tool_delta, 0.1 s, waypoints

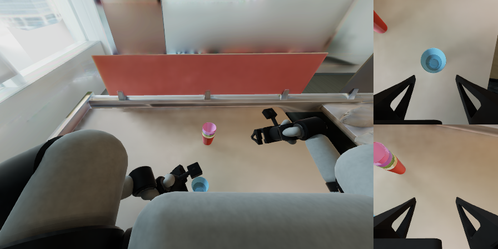R 354 522 433, -14 82 55, 97 0 25, 88. L 8 579 215, 55 81 19, 36 -2 -93, 88. Base. Camera 706, 0 72 70, 100 1 0

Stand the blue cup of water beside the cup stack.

R500501500499500500502 L502499501500500500502 B500500500
